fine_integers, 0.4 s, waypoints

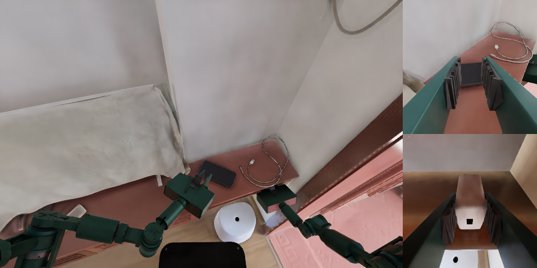R 463 -312 -100, 86 26 -45, 29 -96 0, 28. L 391 -20 134, 75 -50 -43, -56 -83 -1, 23. Base. Camera 63 -3 832, 61 0 -79, -1 -100 -1
46313,-31160,-10048,-25214,-3713,-15606,2803,39075,-1962,13372,23136,-7115,14716,2292,0,0,0

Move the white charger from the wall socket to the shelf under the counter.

46027,-31097,-10609,-25221,-3771,-15586,0,39075,-1978,13374,23133,-7119,14714,2143,0,0,-7
